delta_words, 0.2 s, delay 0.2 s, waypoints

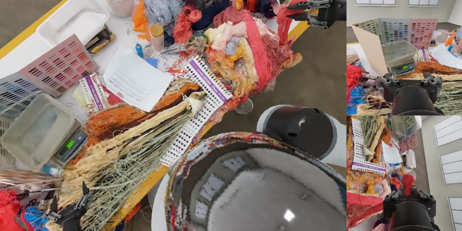R 345 596 452, -78 50 37, -33 -84 43, 24. L -351 806 -69, -38 58 73, 88 -1 47, 101. Camera 1020, 0 98 22, 100 0 0

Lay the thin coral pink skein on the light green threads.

R left 20 up 110 near 10 tipaway 15 tipleft 16 close 24
